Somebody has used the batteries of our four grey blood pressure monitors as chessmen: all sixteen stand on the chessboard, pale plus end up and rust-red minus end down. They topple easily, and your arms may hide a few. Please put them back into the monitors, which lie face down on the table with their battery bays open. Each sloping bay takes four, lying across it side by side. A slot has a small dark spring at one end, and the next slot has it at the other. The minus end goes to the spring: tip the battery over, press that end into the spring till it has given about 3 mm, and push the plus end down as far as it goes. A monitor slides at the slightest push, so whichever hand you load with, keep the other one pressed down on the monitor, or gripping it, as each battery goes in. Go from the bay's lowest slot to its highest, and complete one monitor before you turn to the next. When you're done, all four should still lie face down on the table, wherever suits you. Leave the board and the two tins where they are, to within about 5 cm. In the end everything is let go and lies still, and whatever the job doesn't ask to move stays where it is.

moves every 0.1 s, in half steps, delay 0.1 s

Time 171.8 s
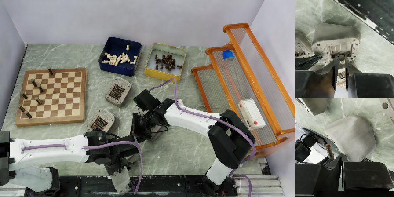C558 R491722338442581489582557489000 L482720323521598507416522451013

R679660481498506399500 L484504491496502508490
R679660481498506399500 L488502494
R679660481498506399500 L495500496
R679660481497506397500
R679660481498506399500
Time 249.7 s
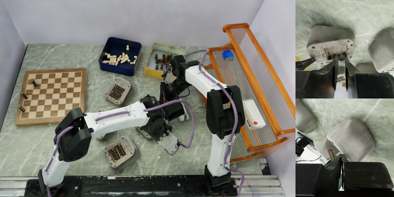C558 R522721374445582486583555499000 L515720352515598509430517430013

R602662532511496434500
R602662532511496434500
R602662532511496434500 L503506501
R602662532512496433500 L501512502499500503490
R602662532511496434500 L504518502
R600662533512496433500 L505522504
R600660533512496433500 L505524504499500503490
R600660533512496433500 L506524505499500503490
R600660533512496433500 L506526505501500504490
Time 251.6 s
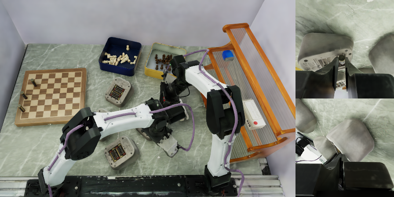C558 R522721374445582486583555499000 L515728353509599507429512431014

R600660533512496433500
R600660533512496433500
R600660533512496433500 L501500504500498490490
R600660533512496433500 L499502506499498484490
R600660533512496433500 L491506511501496487490
R602660534512496433500 L483512517500496493490
R600660533512496433500 L464512525505492507490
R600660533512496433500 L443516534509490516490
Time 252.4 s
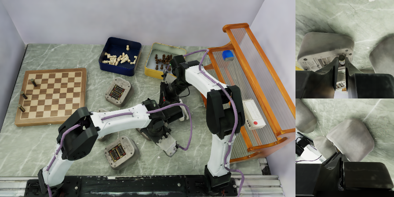C558 R522721374445582486583555499000 L515729353513599508430515430014

R602662532511496434500 L440522536514488524490
R600660533512496433500 L436528537518488529490
R600660533512496433500 L448538534519488531490
R602662532512496433500 L463546531522488531490
R600660533512496433500 L467540526519492528490
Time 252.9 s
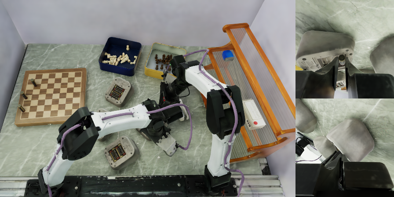C558 R522721374445582486583555499000 L514730354511599511431515430014

R600660533512496433500 L467534526517492525490
R602660534512496433500 L463532523512494521490
R600660533512496433500 L463532523509494520490
R600660533512496433500 L463532523509494520490
R600660533512496433500 L463532523509494520490
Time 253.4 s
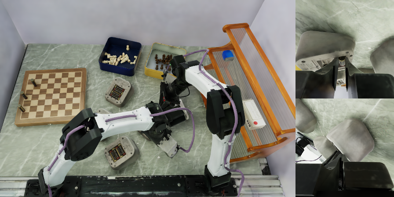C558 R522721374445582486583555499000 L514730354508599514431516429014

R600660533512496433500 L463532523509494520490
R600660533512496433500 L463532523509494520490
R600660533512496433500 L482512513506496508490
R600660533512496433500 L499490503502500496490
R600660533512496433500 L498490504501500497514
R600660533512496433500 L498492504502500499508
R600660533512496433500 L499492506502500499507
R600660533512496433500 L498492504
R600660533512496433500 L498492504
R600660533512496433500 L498492504
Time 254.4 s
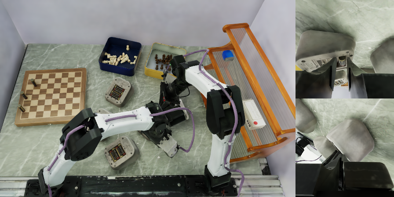C558 R522721374445582486583555499000 L514730355508599514431516429022

R600660533512496433500 L498492504
R600660533512496433500 L498446508512500492500
R600660533512496433500 L497402514519502485500
R600660533512496433500 L498400511519502485500
R600660533512496433500 L498408508516502484500
R600660533512496433500 L499444503510502490500
R600660533512496433500 L498478501
R600660533512496433500 L497502499501504504486
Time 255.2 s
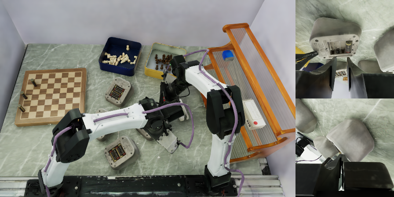C558 R522721374445582486583555499000 L514720356515597521433525430022

R600660533512496433500 L496514498500504507486
R600660533512496433500 L493536497496504512491
R600660533512496433500 L493558497494502516500
R600660533512496433500 L492570496492502520500
R600660533512496433500 L489570495492502520500
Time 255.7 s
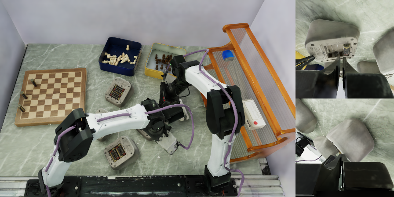C558 R522721374445582486583555499000 L514724356510598519432521430005

R600660533512496433500 L508564497494504509500
R600660533512496433500 L526562502495506496500
R600660533512496433500 L529550500495506493500
R600660533512496433500 L529548500495506493500
R600660533512496433500 L527548501495506493500
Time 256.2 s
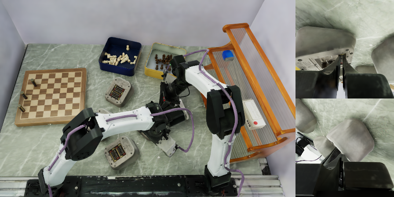C558 R522721374445582486583555499000 L513730356504598517431515430005

R600660533512496433500 L527548501495506493500
R600660533512496433500 L527548501495506493500
R600660533512496433500 L529548500495506493500
R600662533512496433500 L527548501495506493500
R600660533512496433500 L527548501495506493500
R600660533512496433500 L505508494496502498500
R600660533512496433500 L484466487498500504500
R600660533512496433500 L462436497499494503500
R600660533512496433500 L442404511500488500500
R600660533512496433500 L410400550501474497524
R600660533512496433500 L390404588504460492524
R600660533512496433500 L385426616509446484517
R600660533512496433500 L388450623512436479500
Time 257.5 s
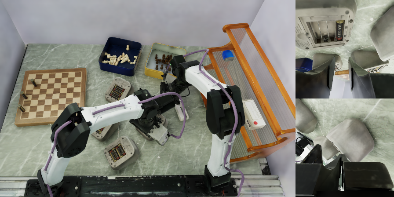C558 R522721374445582486583555499000 L499721365501599517441514421029

R600660533512496433500 L390460615521426471500
R600660533512496433500 L386464606527418462500
R600660533512496433500 L383462591536412453500
R600660533512496433500 L385456584544406448500
R600660533512496433500 L393454574549406444500
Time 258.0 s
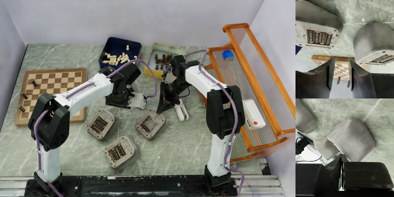C558 R522721374445582486583555499000 L471718385503596526489526404029

R600660533512496433500 L400454567554408441500
R600660533512496433500 L401454561556410440500
R600660533512496433500 L402452558559412437500
R600660533512496433500 L404448554562414435500
R600660533512496433500 L404444552567416435500
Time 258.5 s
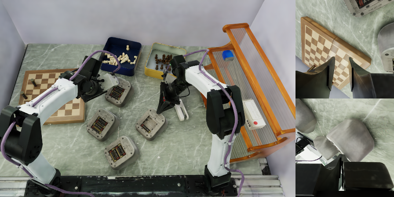C558 R522721374445582486583555499000 L445715392505586551551542425029

R600660533512496433500 L401442544571420434500
R600660533512496433500 L401438539574424432500
R600660533512496433500 L397434530580428433500
R600660533512496433500 L393426525583430433500
R600660533512496433500 L385426514586434438500
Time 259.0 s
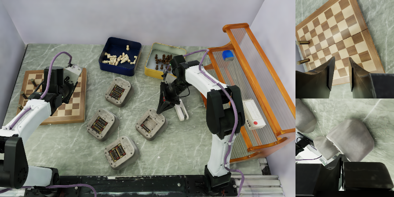C558 R522721374445582486583555499000 L420713392494565576591534478029

R600660533512496433500 L379424504588436444500
R600660533512496433500 L367450473575438458500
R600660533512496433500 L360472448562440470500
R600660533512496433500 L369464447553448485500
R600660533512496433500 L380450456548456496500
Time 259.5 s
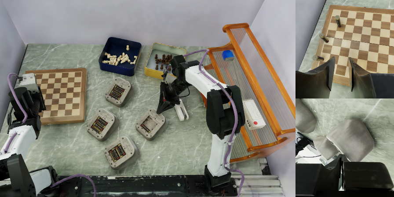C558 R522721374445582486583555499000 L388714379464543583593506537029

R600660533512496433500 L415458483538472503500
R600660533512496433500 L440478498529482504500
R600660533512496433500 L474502508518494502500
R600660533512496433500 L494522512509500499500
R600660533512496433500 L500506514510502500500
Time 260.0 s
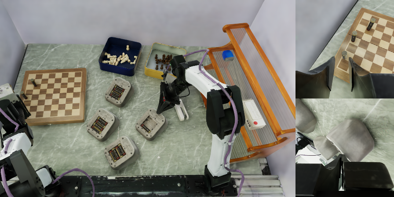C558 R522721374445582486583555499000 L376717374452538579586502552029

R600660533512496433500 L501486516512504504500
R600660533512496433500 L500474517515504504500
R600660533512496433500 L501472516515504504500
R600660533512496433500 L501474516515502504500
R600660533512496433500 L500472514513502505500
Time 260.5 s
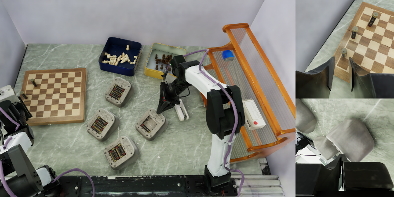C558 R522721374445582486583555499000 L376719375452539579586501551029

R600660533512496433500 L499476513513502505500
R600660533512496433500 L501482512511502505500
R600660533512496433500 L503488508507502503500
R600660533512496433500 L503492505
R600660533512496433500
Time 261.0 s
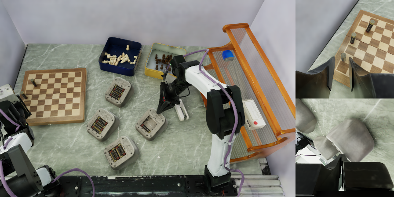C558 R522721374445582486583555499000 L376716376452533581586500551029

R600660533512496433500
R600660533512496433500
R600660533512496433500 L499506506500502500500
R600660533512496433500 L499512513502504499500
R600660533512496433500 L498524518
R600660533512496433500 L496536519498504497500
R600660533512496433500 L497534514
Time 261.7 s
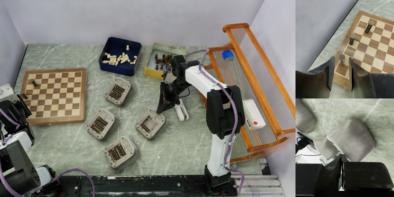C558 R522721374445582486583555499000 L376718378453533582587499550029

R600660533512496433500 L496526508498502497500
R600660533512496433500 L499510506
R600660533512496433500 L499504503
R600660533512496433500 L501502502
R600660533512496433500 L501504502
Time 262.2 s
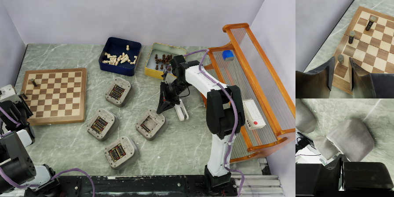C558 R522721374445582486583555499000 L376721379455535582587499549029

R600660533512496433500 L501504502
R600660533512496433500 L501504502
R600660533512496433500 L498504501
R600660533512496433500 L498504501
R600660533512496433500
R600660533512496433500
R600660533512496433500
R600660533512496433500
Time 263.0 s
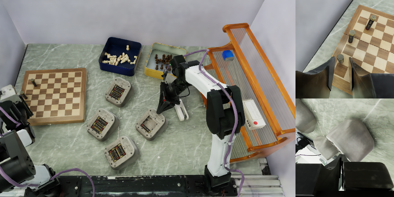C558 R522721374445582486583555499000 L376722379455535582587498549029

R600660533512496433500 L498498501500500500471
R600660533512496433500 L498498501500500500471
R600660533512496433500 L498498501500500500481
R600660533512496433500 L500498500500500500487
R600660533512496433500 L500498500500500500487
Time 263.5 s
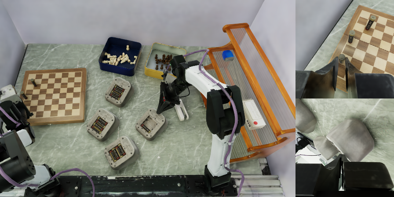C558 R522721374445582486583555499000 L376722379455535582587498549014

R600660533512496433500 L500498500500500500487
R600660533512496433500 L504492495495498496490
R600660533512496433500 L508486487488498494490
R600660533512496433500 L522444492489498481490
R600660533512496433500 L532406497491496470490
R600660533512496433500 L582416524491502452490
R600660533512496433500 L632456540486510434490
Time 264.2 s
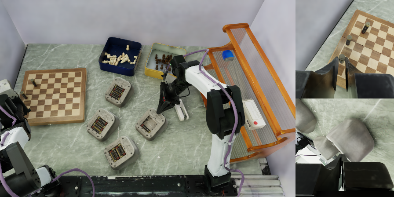C558 R522721374445582486583555499000 L377711381457538582587493549014

R600660533512496433500 L673522536470512421490
R600660533512496433500 L680554524458508415490
R600660533512496433500 L676550512452498416490
R600660533512496433500 L672534505451490422490
R600660533512496433500 L669524495448482429490
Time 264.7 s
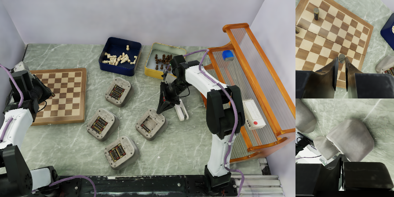C558 R522721374445582486583555499000 L413708392491562578581459542014

R600660533512496433500 L667520484443478435490
R600660533512496433500 L662520471438472446490
R600660533512496433500 L660520460437468454490
R600660533512496433500 L657520445437468466490
R600660533512496433500 L651520437437466476490
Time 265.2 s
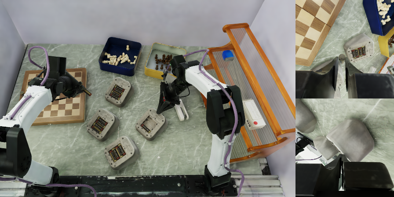C558 R522721374445582486583555499000 L449709392514582555561449561013

R600660533512496433500 L643518428440470488490
R600660533512496433500 L637516425446472496490
R600660533512496433500 L636516416455482502490
R600660533512496433500 L636514411464492508490
R600660533512496433500 L627514410475506510490
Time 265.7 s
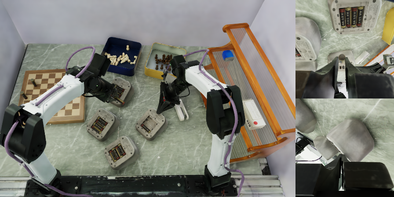C558 R522721374445582486583555499000 L480710382520592534553461575013

R600660533512496433500 L622514413485516510490
R600660533512496433500 L601520421494520509490
R600660533512496433500 L586522431500522507490
R600660533512496433500 L545542457500512510490
R600660533512496433500 L516556484499504513490
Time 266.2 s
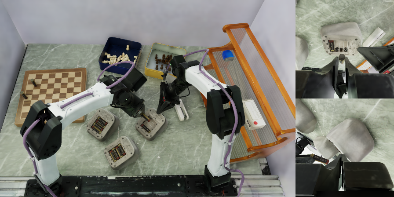C558 R522721374445582486583555499000 L505713365524594523564467569013

R600660533512496433500 L494556502497498514490
R600660533512496433500 L481554504496496515490
R600660533512496433500 L476542500497496514490
R600660533512496433500 L474530498499498513490
R600660533512496433500 L473524497499498513490
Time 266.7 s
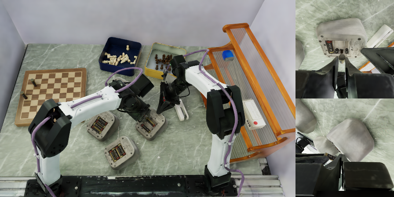C558 R522721374445582486583555499000 L509719364524595522566468568013

R600660533512496433500 L473522497499498513490
R600660533512496433500 L473522497499498513490
R600660533512496433500 L473522497497498514490
R600660533512496433500 L476520497499498513490
R600660533512496433500 L481514496497498509490
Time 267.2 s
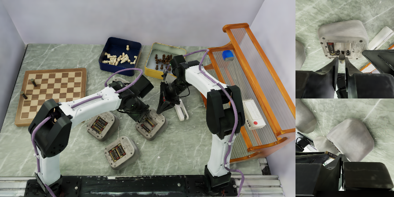C558 R522721374445582486583555499000 L509720364522595522566469568013

R600660533512496433500 L482512495497498507490
R600660533512496433500 L487508495496500505490
R600660533512494433500 L491506497
R600660533512496433500 L496500498
R600662533512496433500
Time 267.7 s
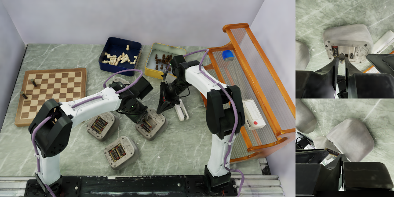C558 R522721374445582486583555499000 L506722364519596522567472569013

R602662532511496434500
R600660533512496433500
R600660533512496433500
R602662532512496433500
R600660533512496433500
R600660533512496433500
R602660534512494433500
R600660533512496433500
R600660533512496433500
R602662532511496434500
R600660533512496433500
R600660533512496433500 L503502505503500501490
R602662532512496433500 L502506511
R600660533512496433500 L505512511
R600660533512496433500 L505520511501500502490
R602660534512494433500 L507522510
R600660533512496433500 L507524510501500502490
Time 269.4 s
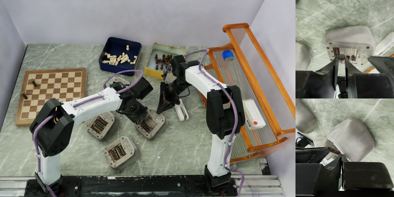C558 R522721374445582486583555499000 L506724364517597520568474569013

R600660533512496433500 L507518510
R602662532511496434500 L506516508501498502490
R600660533512496433500 L506512508
R600662533512496433500 L503508508
R602662532511496434500 L502506506
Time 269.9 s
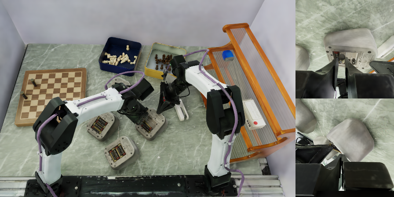C558 R522721374445582486583555499000 L506726364516597520568474569013

R600660533512496433500 L502506506
R600660533512496433500 L501504504
R600662533512496433500 L501504504
R600660533512496433500 L501504504
R600660533512496433500 L501502504
R600660533512496433500
R600660533512496433500
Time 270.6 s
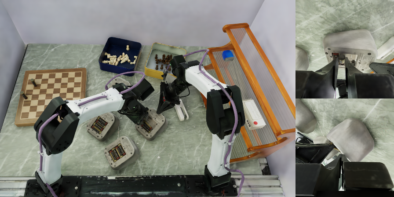C558 R522721374445582486583555499000 L507727365516597520568474569013

R600660533512496433500
R600660533512496433500 L501504502504500499490
R600660533512496433500 L500508500508500497490
R600660533512496433500 L505512489503502498490
R600660533512496433500 L510516479498504494490
R600660533512496433500 L519516465492508491490
R600660533512496433500 L530516448484512487490
R600660533512496433500 L529522443477516484490
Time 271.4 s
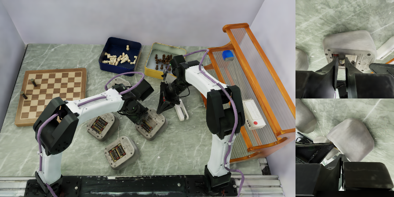C558 R522721374445582486583555499000 L506727365516596521567473569013

R600660533512496433500 L528530442472518480490
R600660533512496433500 L520540452469516480490
R600660533512496433500 L508546465471514483490
R600660533512496433500 L508544465474514487490
R600660533512496433500 L508540465479514490490
